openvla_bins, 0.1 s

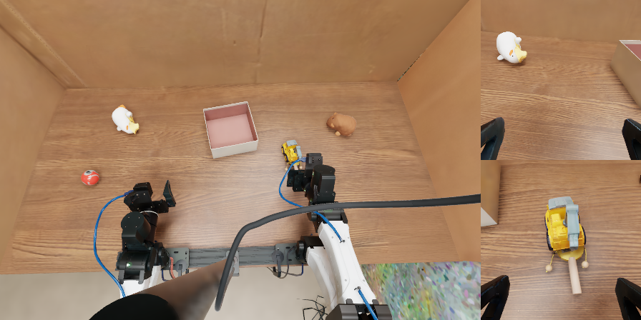R 218 35 822, -6 -44 90, 100 -2 5, 84. L -288 85 765, -9 -77 63, 99 -12 0, 93. Camera 893, 1 -38 -92

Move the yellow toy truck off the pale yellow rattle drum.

128 119 133 116 128 124 230 128 128 128 128 128 128 255
